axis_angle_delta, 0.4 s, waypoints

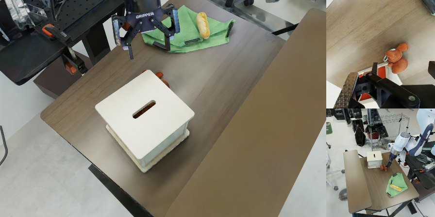R 543 -5 88, 26 -16 -95, 52 85 0, 88. Camera 820 -266 535, -30 34 -89, 74 67 1

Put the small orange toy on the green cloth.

position: 1.4 -0.9 -1.3; rotation: -0.27 -0.70 0.66 2.4; gripper: 8.9
